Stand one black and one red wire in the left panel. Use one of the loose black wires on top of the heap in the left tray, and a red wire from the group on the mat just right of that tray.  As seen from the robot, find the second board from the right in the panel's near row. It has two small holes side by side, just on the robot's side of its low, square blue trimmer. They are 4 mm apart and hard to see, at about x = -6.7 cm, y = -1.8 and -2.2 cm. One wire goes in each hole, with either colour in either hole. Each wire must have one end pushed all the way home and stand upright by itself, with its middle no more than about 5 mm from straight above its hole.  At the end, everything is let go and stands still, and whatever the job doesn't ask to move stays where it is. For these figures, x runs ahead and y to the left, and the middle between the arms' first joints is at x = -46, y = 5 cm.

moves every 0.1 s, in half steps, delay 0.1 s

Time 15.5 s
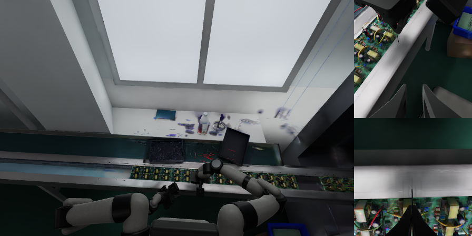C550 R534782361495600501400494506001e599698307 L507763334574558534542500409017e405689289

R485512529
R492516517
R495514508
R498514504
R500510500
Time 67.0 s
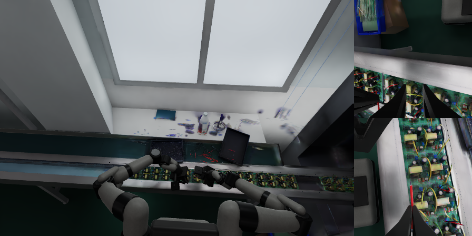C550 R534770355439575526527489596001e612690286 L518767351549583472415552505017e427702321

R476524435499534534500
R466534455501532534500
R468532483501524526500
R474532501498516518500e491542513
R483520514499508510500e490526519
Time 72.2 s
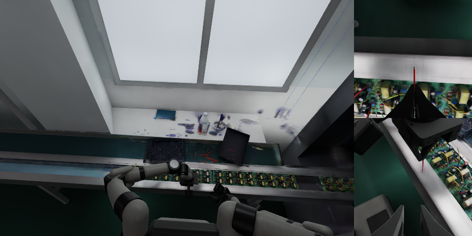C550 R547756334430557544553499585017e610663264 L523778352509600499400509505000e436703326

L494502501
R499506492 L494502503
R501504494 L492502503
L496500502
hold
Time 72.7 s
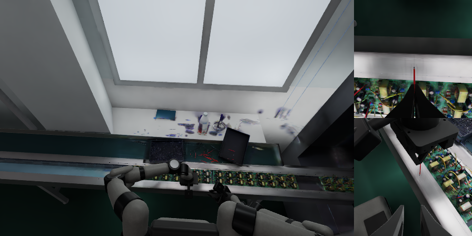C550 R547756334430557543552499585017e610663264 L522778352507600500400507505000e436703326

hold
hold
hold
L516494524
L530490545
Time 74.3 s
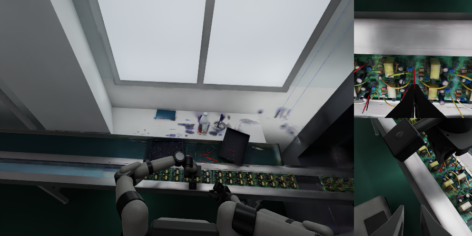C550 R547756334430557543552499585017e609663264 L528780365504600501400504505000e446705331

L504500498
L504498500
L504498500
hold
hold
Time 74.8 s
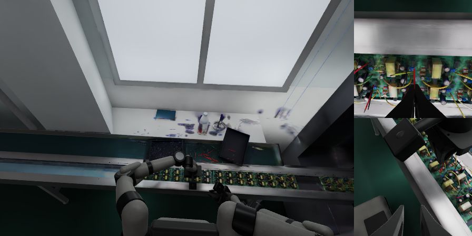C550 R547756334430557543552499585017e609663264 L528780365506600501400506505000e446705331

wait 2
L502500496
L507500495
L507500495
L506502497
L502504500
L502506500
L500506502
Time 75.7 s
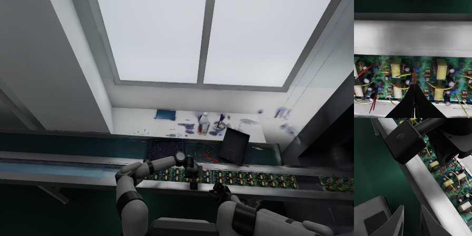C550 R547756334430557543552499585017e609663264 L530780364506600501400506505000e447706331

L500506502
L500506502
L500506504
L500506504
L500506502
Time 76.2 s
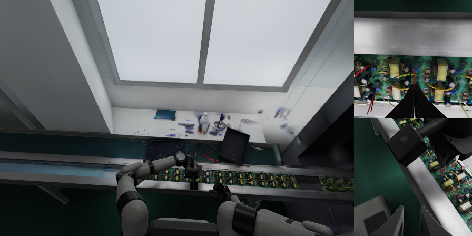C550 R547756334430557543552499585017e609663264 L530781365506600501400506505000e448706331

L500504500
L500504500
L500504502
L500504502
L500504502
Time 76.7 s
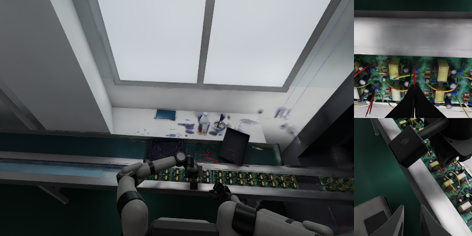C550 R547756334430557543552499585017e609663264 L530782365506600500400506505000e448706331

L500504502
hold
L500504502
hold
L500504502
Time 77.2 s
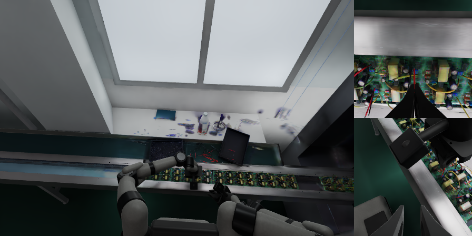C550 R547756334430557543552499585017e609663264 L530783366506600500400506505000e448707331

hold
L500502502
L500504500
L500500500
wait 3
L500496500
L500490500
L498488500
L500484500
L493486491
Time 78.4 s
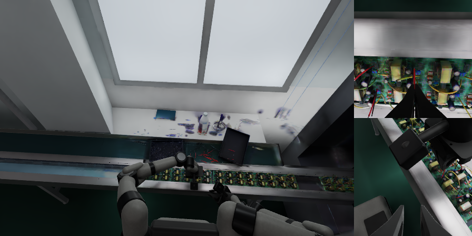C550 R547756334430557543552499585017e609663264 L531782365507600500400507506000e448707331

L487488487
L487496491
L488504497
L494508503
L497510508
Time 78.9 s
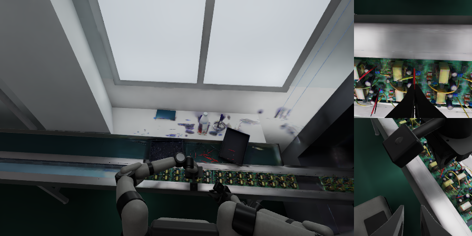C550 R547756334430557543552499585017e609663264 L530781363508600500400508505000e447706331

L499510510
L501506508
L501502506
L500500504
hold
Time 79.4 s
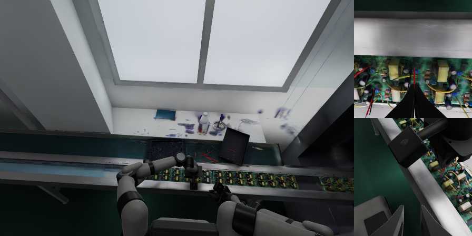C550 R547756334430557543552499585017e609663264 L530782365506600500400506505000e448706331

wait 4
L498502504
L500504504
hold
L500502498
L500502500
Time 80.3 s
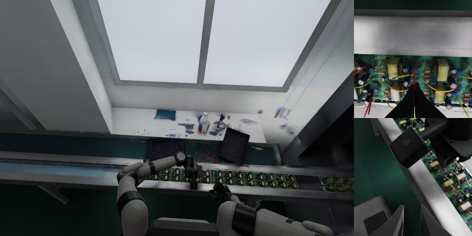C550 R547756334430557543552499585017e609663264 L530783366506600501400506505000e448706331

L500504500
L500504500
L500504498
L500504498
L500504498
L502504500
L502506500
L500500500
hold
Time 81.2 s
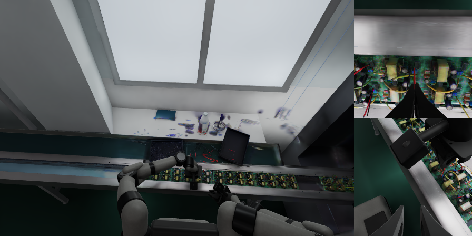C550 R547756334430557543552499585017e609663264 L530783366505600501400505505000e449707331

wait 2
L502502498
hold
L502504500
L500506500
L500506500
L498508500
L498510502
L498510502
L500500500
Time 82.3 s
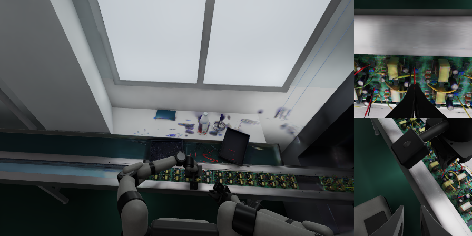C550 R547756334430557543552499585017e609663264 L530783366506600501400506506000e449707331

L500500500
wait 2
L500496500
L500492500
L498488502
L500486498
L495486489
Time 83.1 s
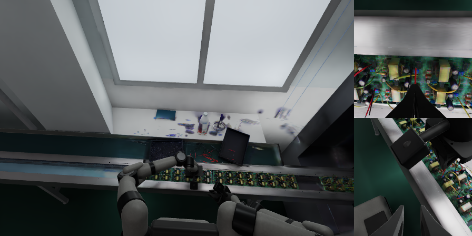C550 R547756334430557543552499585017e609663264 L531782365507600500400507505000e448707331

L488488483
L485498487
L488504495
L496508504
L499510508
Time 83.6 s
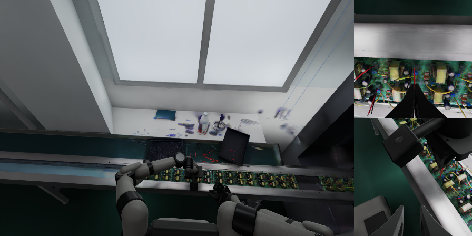C550 R547756334430557543552499585017e609663264 L530781364508600500400508505000e447706331

L499510510
L501508508
L501504506
L500502504
hold
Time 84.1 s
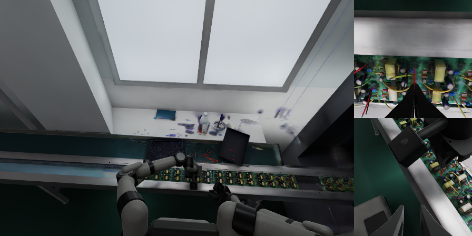C550 R547756334430557543552499585017e609663264 L530782365506600500400506505000e448706331

hold
hold
L500500502
L502502504
L502502502
L500504500
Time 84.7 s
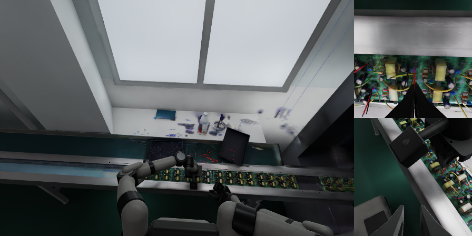C550 R547756334430557543552499585017e609663264 L530783366506600501400506505000e448706331

hold
L500504498
L500504498
L500506498
L498506500
L500500500
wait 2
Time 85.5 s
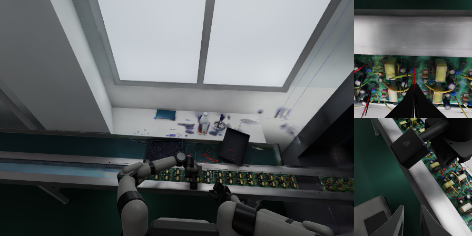C550 R547756334430557543552499585017e609663264 L530783366506600501400506505000e448706331

hold
L500496500
L500490500
L500488500
L500486498
L501484490
L496486483
L493496489
L493504493
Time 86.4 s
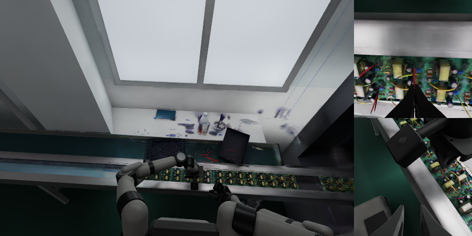C550 R547756334430557543552499585017e609663264 L531780364508600500400508505000e448706331

L496508504
L497512508
L499510510
L503506506
L504504504
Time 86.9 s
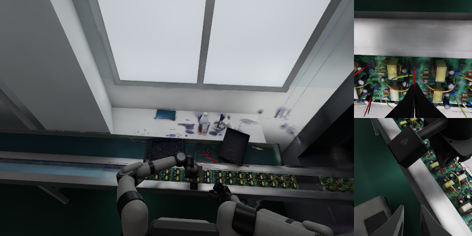C550 R547756334430557543552499585017e609663264 L530782365506600500400506505000e448706331

hold
hold
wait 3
L500502502
hold
L502502502
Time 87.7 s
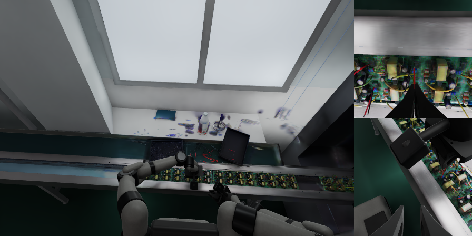C550 R547756334430557543552499585017e609663264 L530782366505600501400505505000e449706331

L502504500
L502504500
L500504500
hold
L500504500
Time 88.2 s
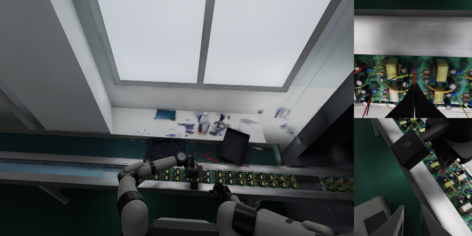C550 R547756334430557543552499585017e609663264 L530783366506600501400506505000e449706331

L500504500
L500500500
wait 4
L502500500
L502502500
L502504500
L502506500
L500500500
L500500500
hold
hold
L500502500
L500502498
L500504500
L500504500
L500506500
L500506500
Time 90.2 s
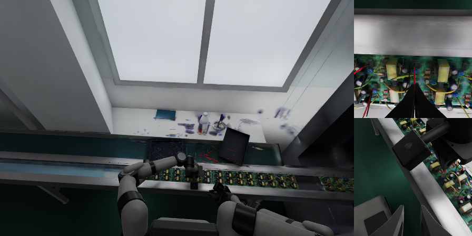C550 R547756334430557543552499585017e609663264 L531784366506600501400506505000e450707331

L500506500
L500500500
L500500500
hold
hold
L500502500
L500504500
L500504500
L498506500
L500500500
hold
hold
hold
L500502498
L500504498
L500504498
L500506498
L498506500
L500508500
L500500500
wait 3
L498500500500500500514
L498500500500500500508
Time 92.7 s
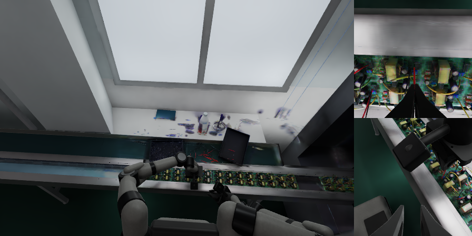C550 R547756334430557543552499585017e609663264 L531784366506600501400506505006e450707331

L500500500500500500505
hold
L498492500
L496486500
L496470500
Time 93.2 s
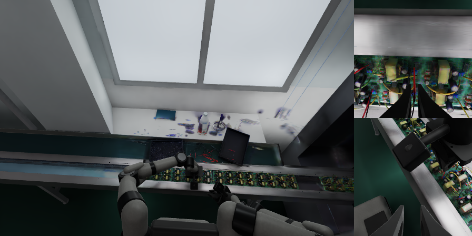C550 R547756334430557543552499585017e609663264 L531784366507600500400507505006e449706331

L496458502
L492450499502500502512
L488452497502500502512
L487458493502498502517
L483466490502498502511
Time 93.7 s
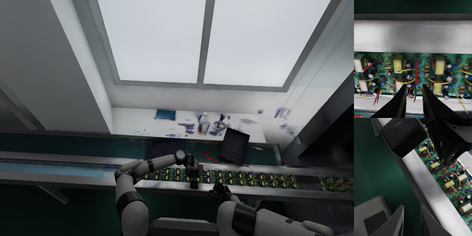C550 R547756334430557543552499585017e609663264 L530774363507600500400507506021e446702331

L487482493500500502506
L490494501
L494500501
L496500502
L496500502
L496500502
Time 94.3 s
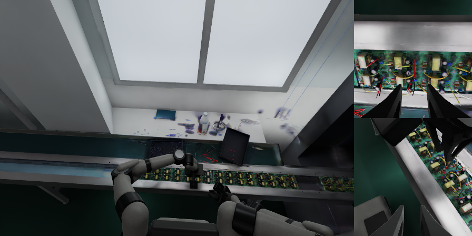C550 R547756334430557543552499585017e609663264 L529771362508600500400508506026e444700331

hold
hold
hold
hold
hold
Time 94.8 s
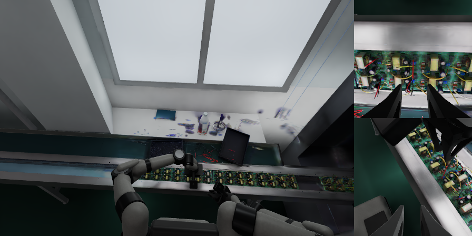C550 R547756334430557543552499585017e609663264 L529771362507600500400507506026e444700331

hold
hold
hold
hold
hold
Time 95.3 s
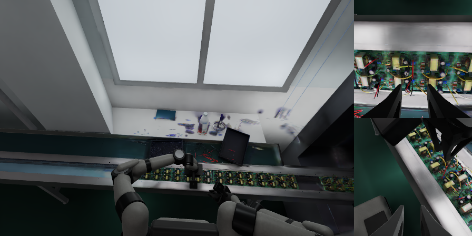C550 R547756334430557543552499585017e609663264 L529771363507600500400507506026e444700331

hold
hold
hold
hold
hold
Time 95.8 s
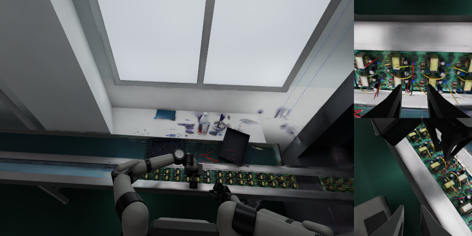C550 R547756334430557543552499585017e609663264 L529771363507600500400507506026e444700331

done
